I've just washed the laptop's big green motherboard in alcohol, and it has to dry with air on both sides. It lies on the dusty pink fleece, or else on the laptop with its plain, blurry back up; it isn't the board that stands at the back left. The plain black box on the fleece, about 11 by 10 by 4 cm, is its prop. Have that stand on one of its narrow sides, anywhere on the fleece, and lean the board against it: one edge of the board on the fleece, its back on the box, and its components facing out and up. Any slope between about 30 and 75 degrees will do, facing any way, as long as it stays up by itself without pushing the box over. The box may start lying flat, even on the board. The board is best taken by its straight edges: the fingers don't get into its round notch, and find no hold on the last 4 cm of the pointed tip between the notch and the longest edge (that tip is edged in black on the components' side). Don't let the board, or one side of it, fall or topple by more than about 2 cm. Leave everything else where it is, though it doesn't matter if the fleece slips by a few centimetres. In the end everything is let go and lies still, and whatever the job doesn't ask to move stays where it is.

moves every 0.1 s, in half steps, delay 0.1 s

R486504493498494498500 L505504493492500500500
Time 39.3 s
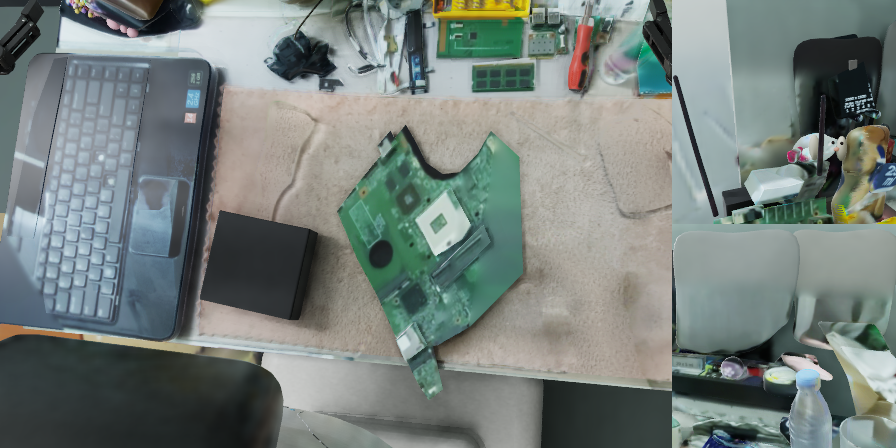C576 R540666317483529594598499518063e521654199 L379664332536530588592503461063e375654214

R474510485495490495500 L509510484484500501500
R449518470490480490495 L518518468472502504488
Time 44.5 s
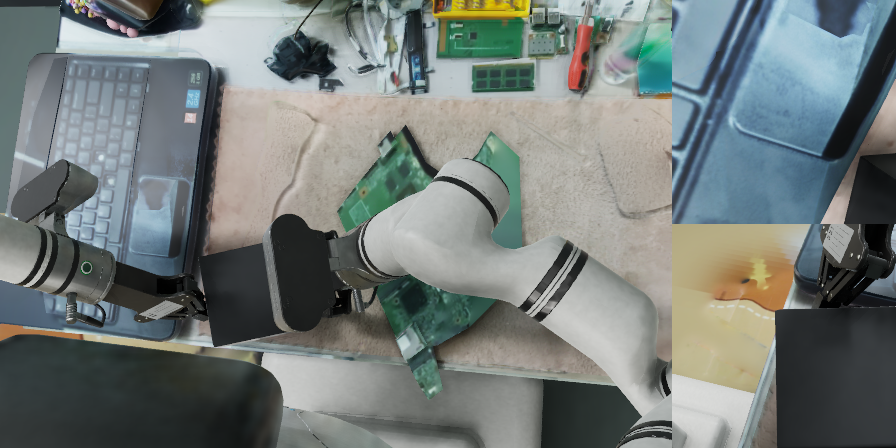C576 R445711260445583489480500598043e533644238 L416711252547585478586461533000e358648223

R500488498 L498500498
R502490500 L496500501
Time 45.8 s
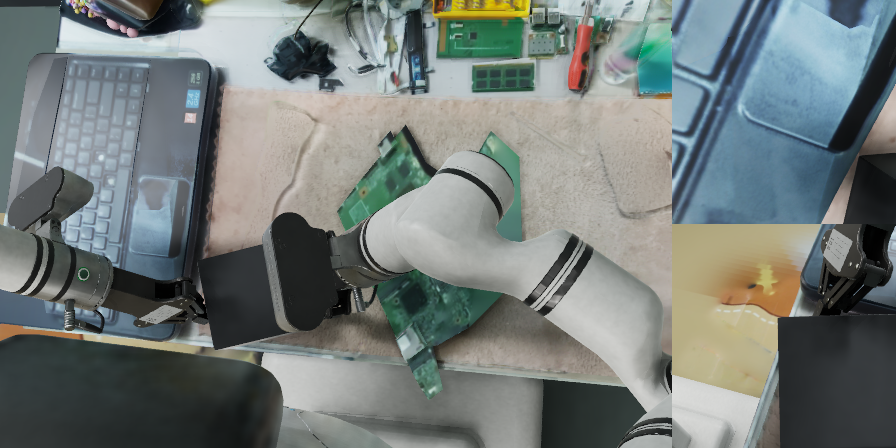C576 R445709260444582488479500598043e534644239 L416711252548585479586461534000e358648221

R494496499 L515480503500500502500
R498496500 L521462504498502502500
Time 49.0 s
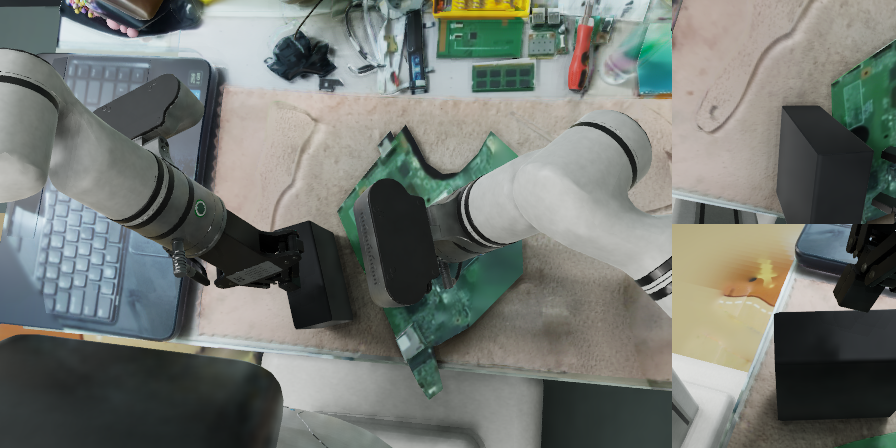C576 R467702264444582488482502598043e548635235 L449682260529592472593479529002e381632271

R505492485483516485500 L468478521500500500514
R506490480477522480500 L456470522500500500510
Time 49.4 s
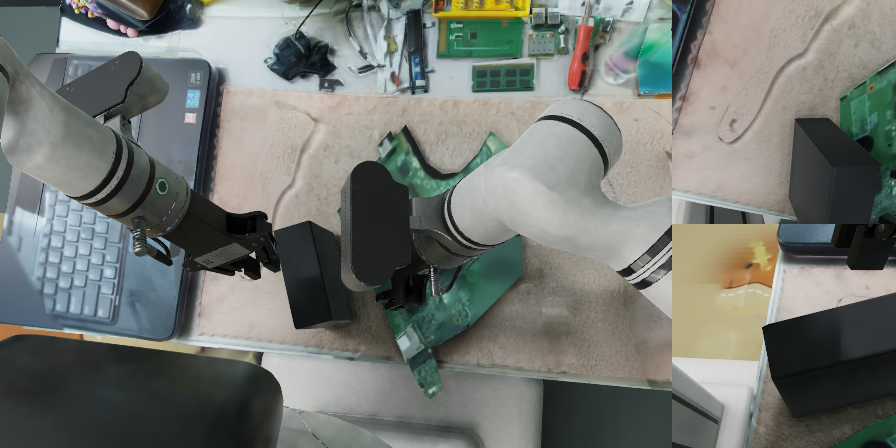C576 R468701261452586483498518598043e546633240 L442677263530591472593479529019e376629272

R506490472478524476500 L442472517500498500519
R506492472480526476500 L442472517500500500513
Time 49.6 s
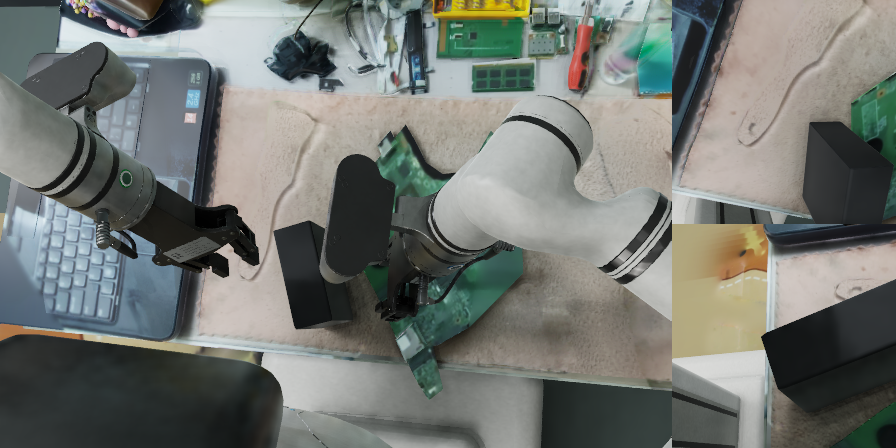C576 R470699257460589479514528595043e544632244 L435673265530591472593478528033e369624272

R506494470482526473504 L440474515500500502520
R507496468482526473500 L442474517500498500514e443458492
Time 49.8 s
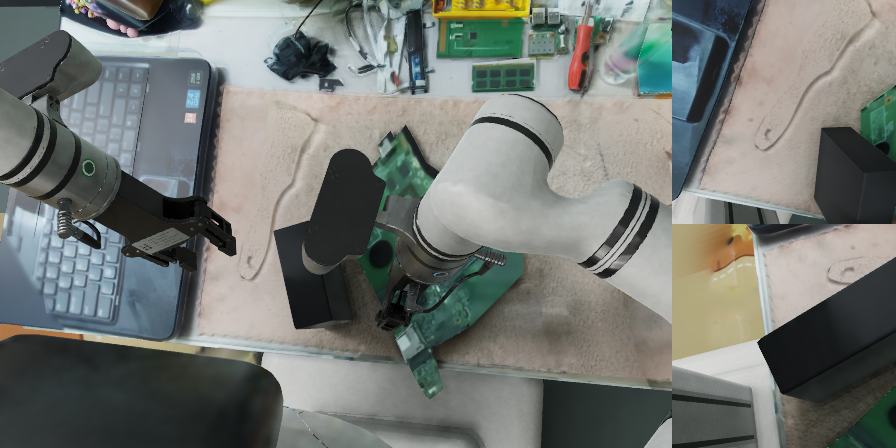C576 R471699254467592477528533590044e541632247 L429670267529592472594478528045e363621271

R508496470482526475500 L440476515500498500516e438452487
R508496470484526475500 L438476517500498502510
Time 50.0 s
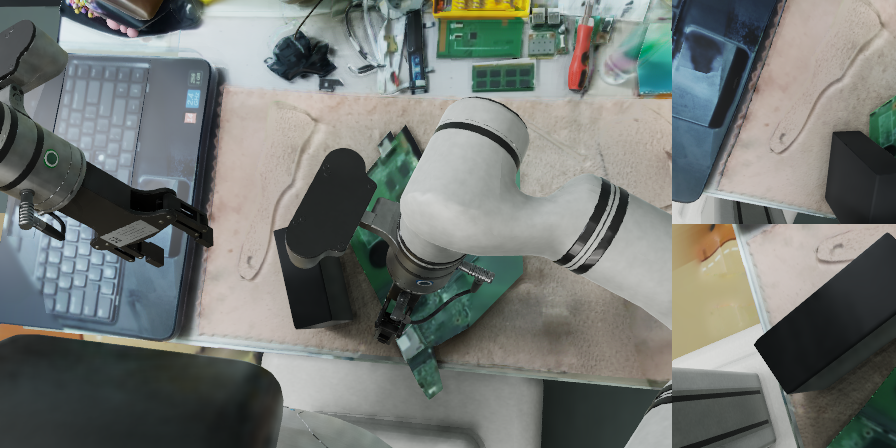C576 R471698252472593474538535586046e539632250 L424668268530591472594478528054e359618271

R506498470486526472500 L440476515498498500507
R505500468486526472500 L439476513
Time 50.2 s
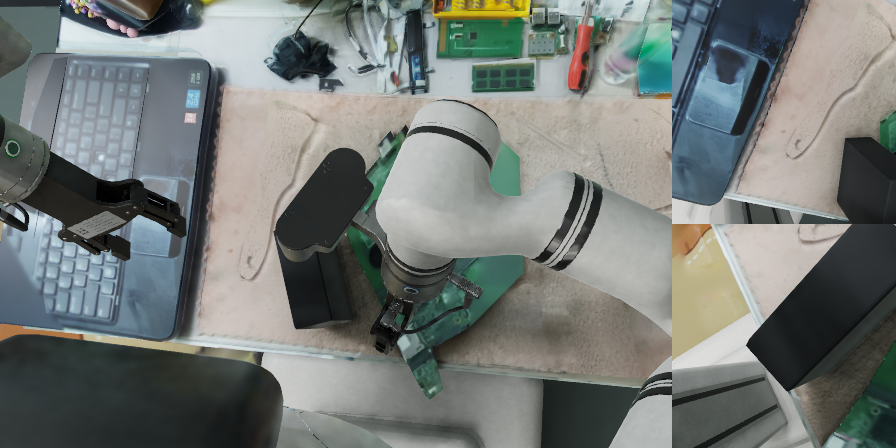C576 R473698248480594471554535577046e535632253 L417665270530591472593478528061e353614268

R506502472488528472500 L445478512e455454479
R507504474489528470500 L452480512e457448481
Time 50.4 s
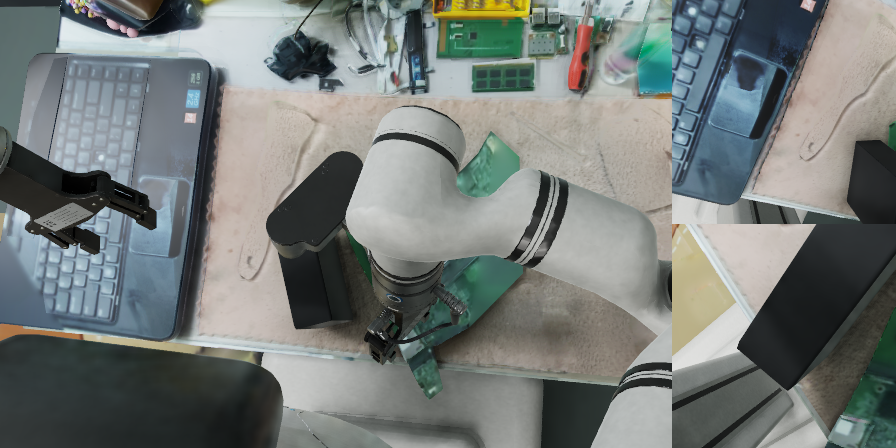C576 R474698245487594468566532568046e531632255 L411662271530591472594478528062e349610266

R507506474491528469500 L472488510
R504506472492528471500 L492498502
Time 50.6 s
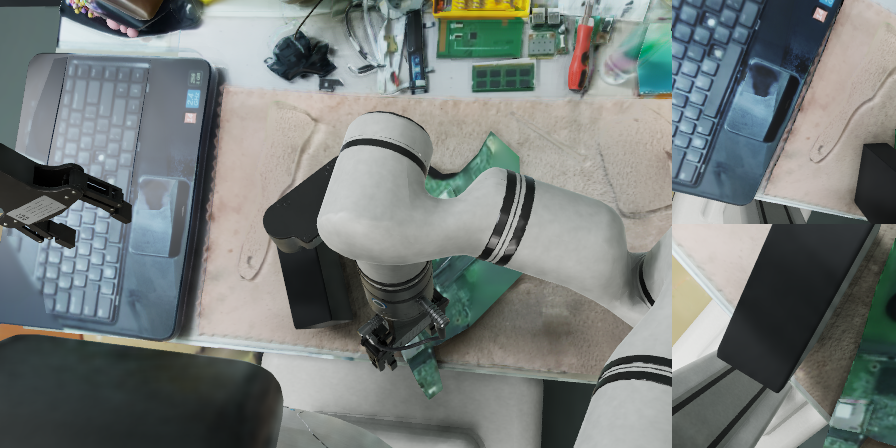C576 R475699242495594466578525558046e527633256 L407661273529591472593479529062e346607265

R504508472494526471500
R504510472493526469500 Le491482498
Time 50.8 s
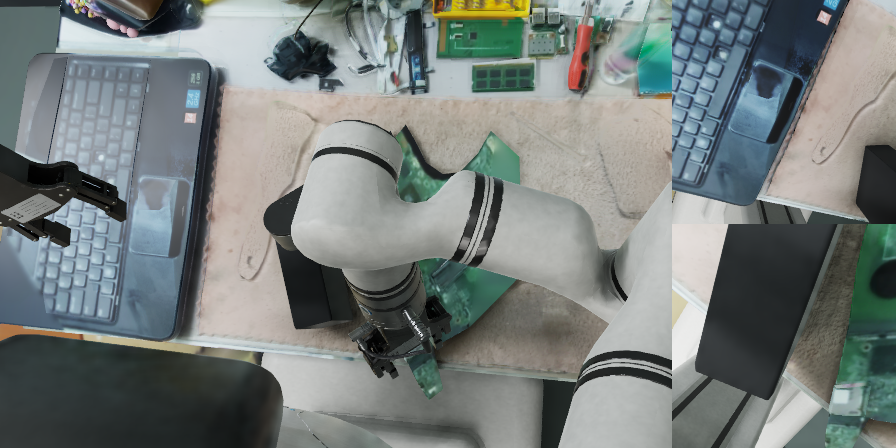C576 R476700240500593464584520550046e524633257 L407661273530591472593479529062e346606265

R503510475496524472500e467490519 Le491478496
R502510479497522476500e474484520
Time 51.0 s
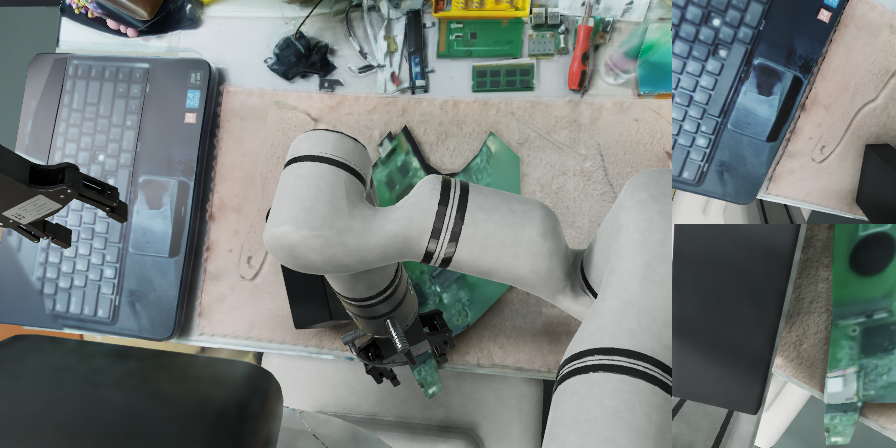C576 R477701237509592461592507539046e519633259 L407661272530591472593479530062e345605265

R500506490499514484500
R499506494500506492500
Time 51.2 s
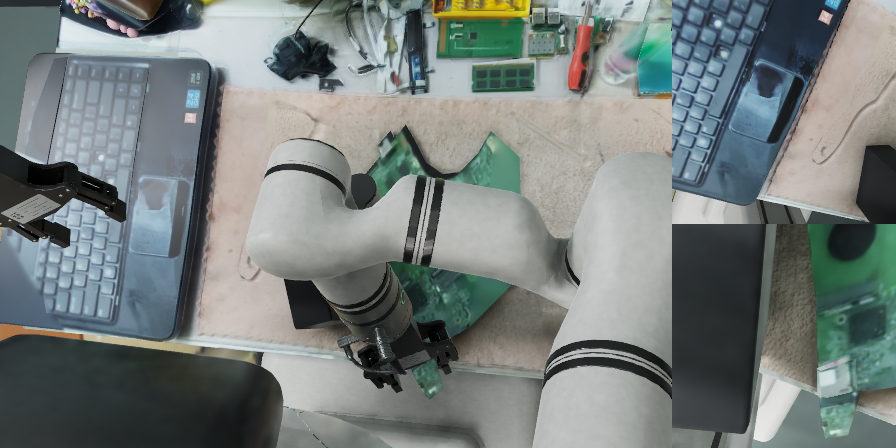C576 R477702236512591460595501532046e517632260 L407661272530591472593479529062e345605264

R497502495
Re499490506
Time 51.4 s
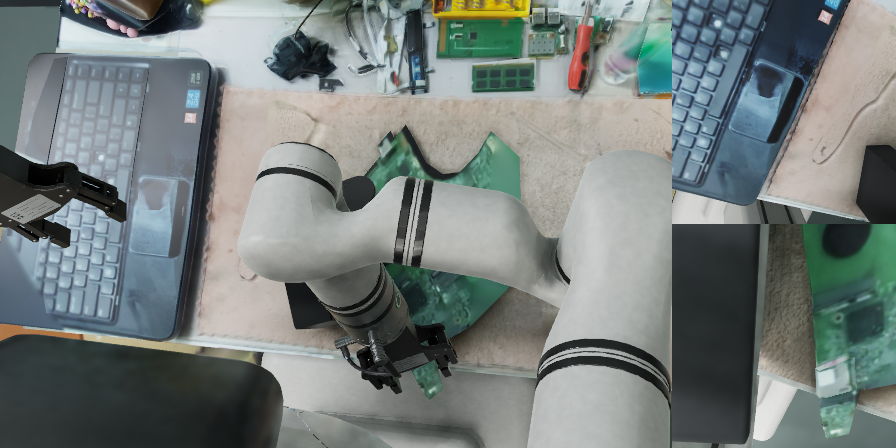C576 R477702235513591460595500532046e517632261 L407661272530591472593479529062e345604264

Re502490508
hold
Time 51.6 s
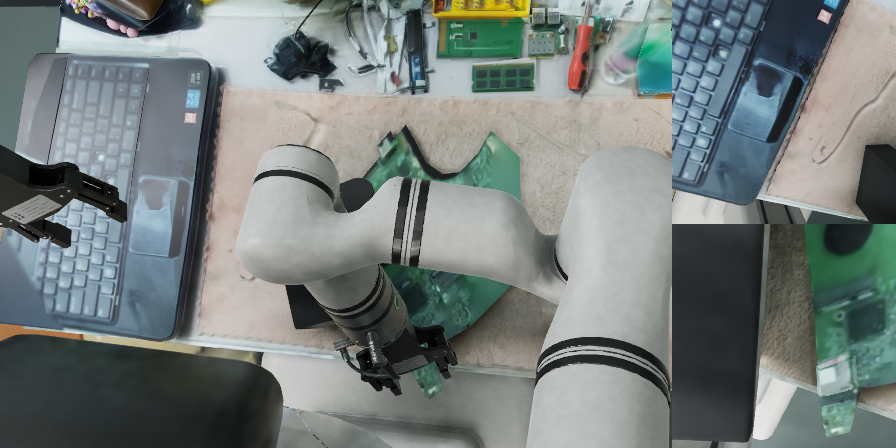C576 R477702235513591460595500532046e517631261 L407661272530591472593479529062e345604264

hold
hold
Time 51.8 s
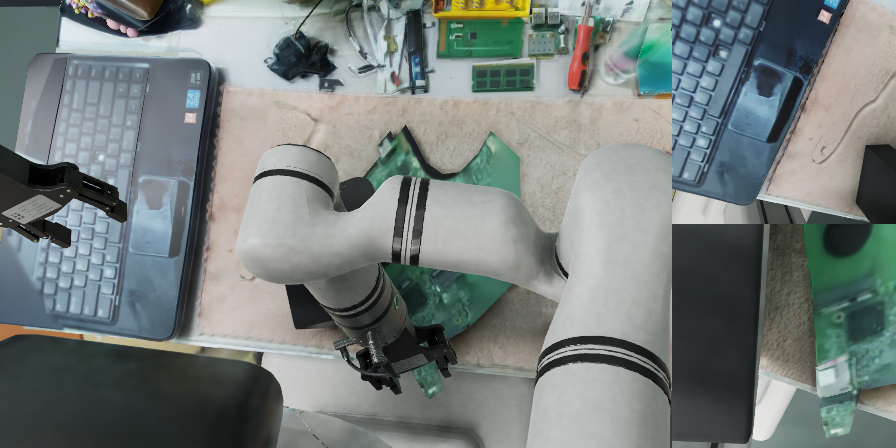C576 R477702235513591460595500532046e517631261 L407661272530591472593479529062e345604264

hold
R500522498502504500500
R500542498504508501500
R500542498504508501500
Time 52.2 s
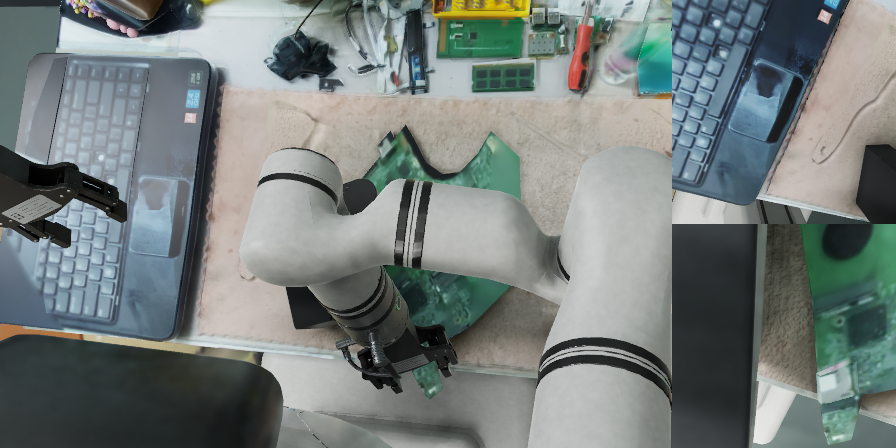C576 R477705235513591461595500530046e517632260 L407661272530591472593479529062e345604264

R500532498502506502500
R500520498
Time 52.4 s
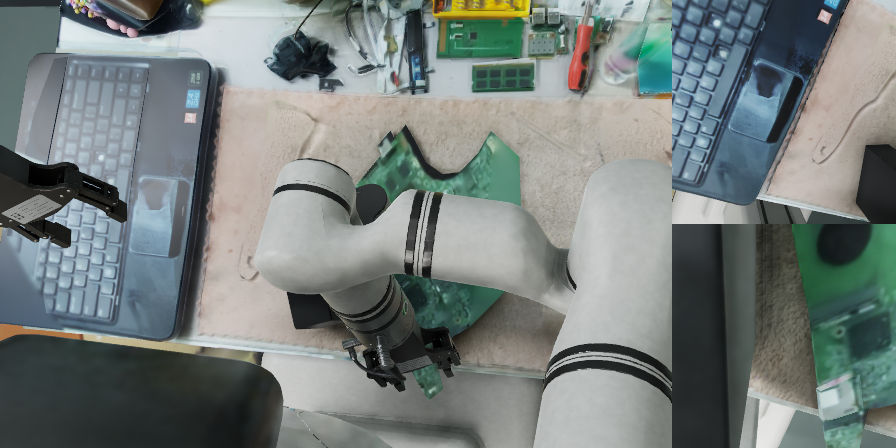C576 R477709235511592462596500528046e519633259 L407661272530591472593479529062e345604264

R500518498
R498518498
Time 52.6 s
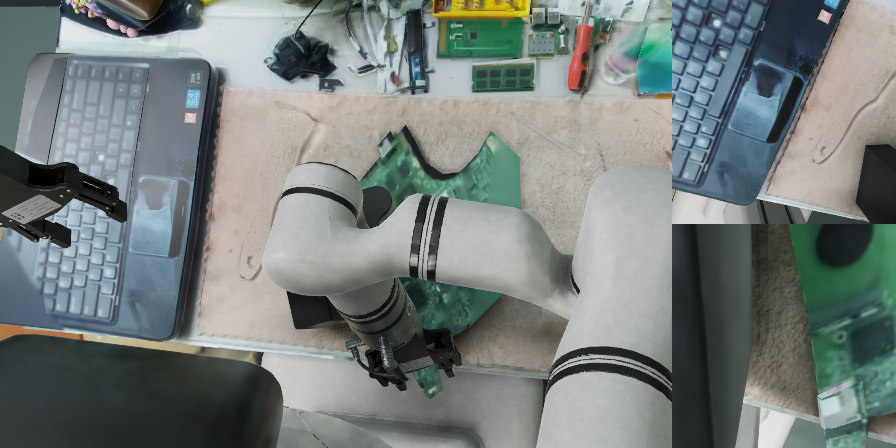C576 R477711235511592462596500527046e519634258 L407661272530591472593479529062e345604264

R498516498e503494503
R500510498e504492507
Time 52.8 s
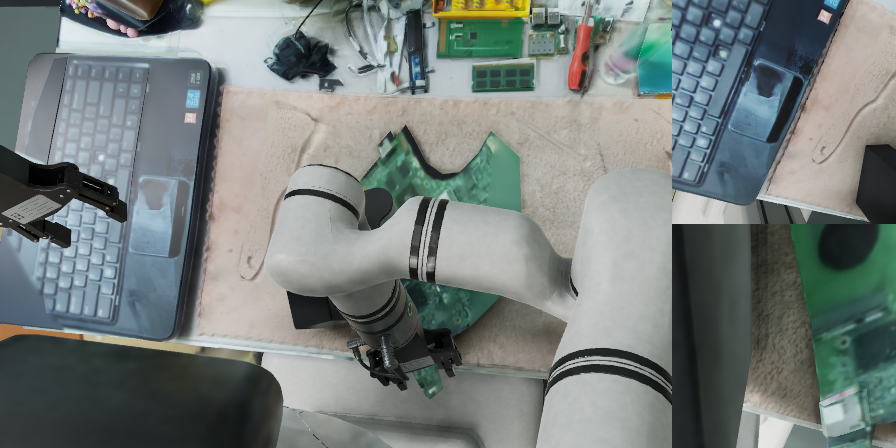C576 R477713234511592462596500527046e519634258 L407661272530591472593479529062e345604264

R500508502
R500508502
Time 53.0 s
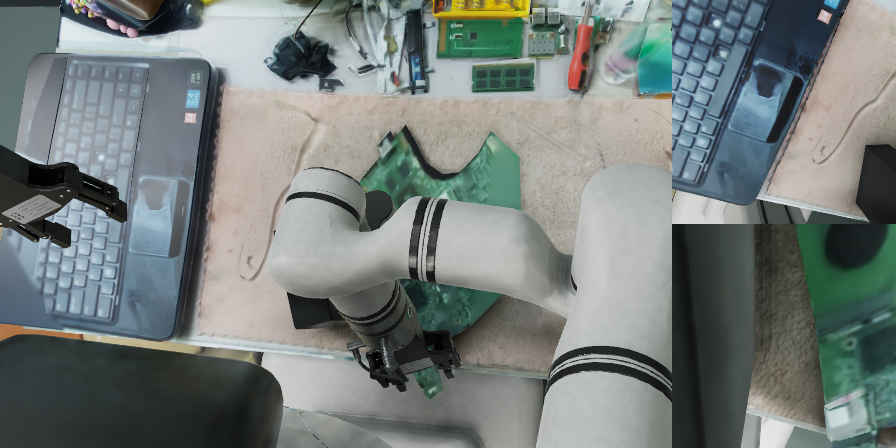C576 R477714235511592462596500527046e519634258 L407661272530591472593479529062e345604264

R500508502
R500508500
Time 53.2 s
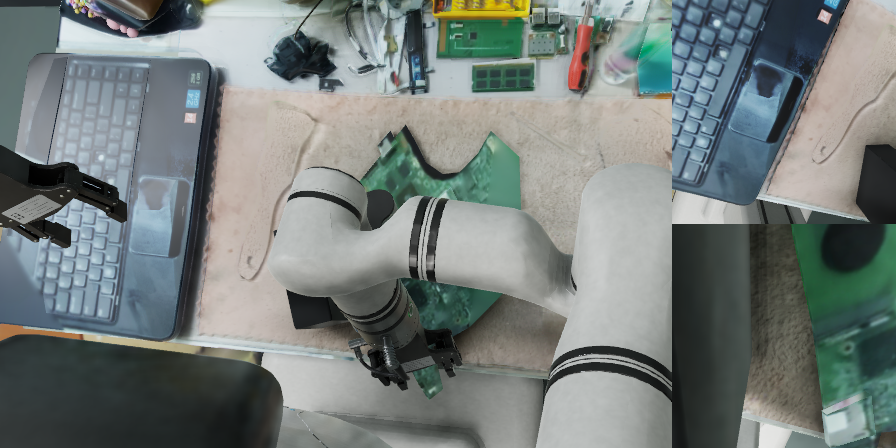C576 R477715235511592462596500527046e519634258 L407661272530591472593479529062e345604264

R500508498
R500510500
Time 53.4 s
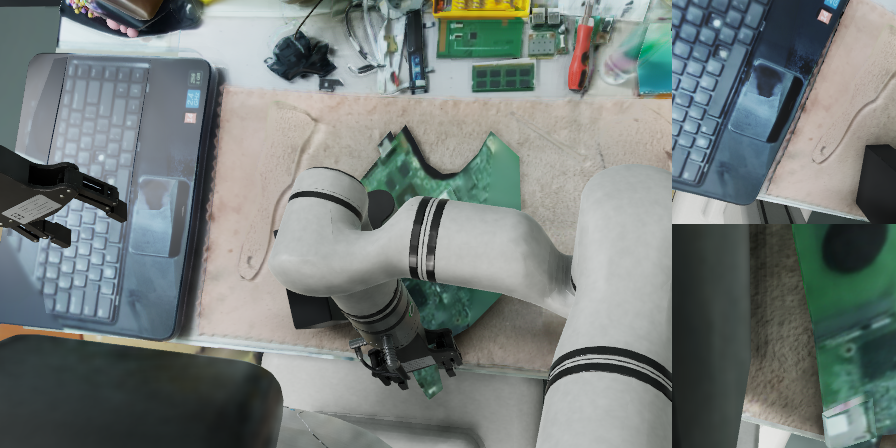C576 R477715235511592462596500527046e519634258 L407661272530591472593479529062e345604264

R498508502
R498506502e503494505
